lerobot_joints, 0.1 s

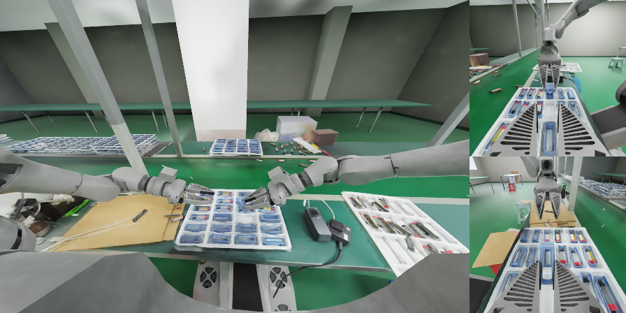R joints 13 -69 -134 -112 57 9 35, 151 -13 116, 1 85 -53, 100 -2 -1, 24. L joints -14 68 151 -84 -76 -47 -62, 157 142 151, 0 -95 -30, -100 0 -1, 39. Base. Camera -236 24 577, 86 2 -50, 1 -100 -2
{"right_j1.pos": 13.5, "right_j2.pos": -68.8, "right_j3.pos": -133.6, "right_j4.pos": -111.9, "right_j5.pos": 56.8, "right_j6.pos": 9.3, "right_j7.pos": 35.3, "right_grip.pos": 20, "left_j1.pos": -14.1, "left_j2.pos": 68.2, "left_j3.pos": 151.0, "left_j4.pos": -84.3, "left_j5.pos": -76.4, "left_j6.pos": -46.8, "left_j7.pos": -61.7, "left_grip.pos": 32, "forward.pos": 0.0, "left.pos": 0.0, "turn_left.pos": 0.0}

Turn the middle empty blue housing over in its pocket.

{"right_j1.pos": 8.3, "right_j2.pos": -68.2, "right_j3.pos": -132.4, "right_j4.pos": -106.4, "right_j5.pos": 58.4, "right_j6.pos": 19.1, "right_j7.pos": 37.9, "right_grip.pos": 0, "left_j1.pos": -6.5, "left_j2.pos": 64.3, "left_j3.pos": 147.2, "left_j4.pos": -82.2, "left_j5.pos": -82.2, "left_j6.pos": -52.2, "left_j7.pos": -62.0, "left_grip.pos": 33, "forward.pos": -0.1, "left.pos": -0.1, "turn_left.pos": 0.0}
